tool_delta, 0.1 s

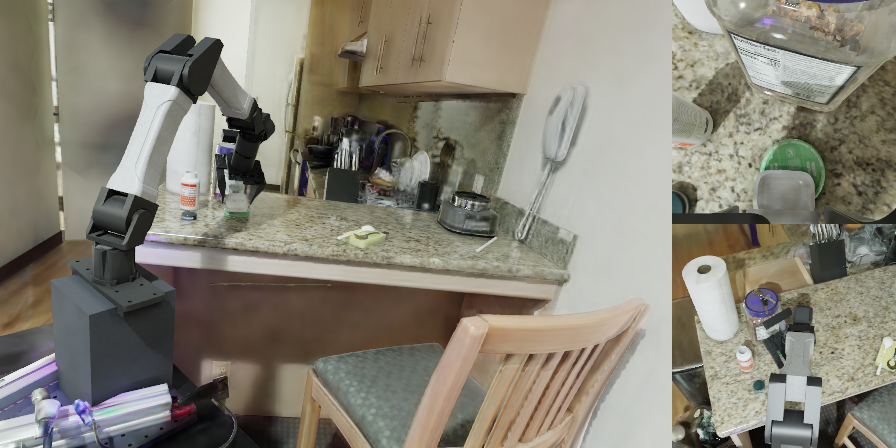R -228 297 1072, -25 83 49, 90 2 43, 74. Camera 351, 4 29 96, 99 -15 0

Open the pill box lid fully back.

R501501499500500500477
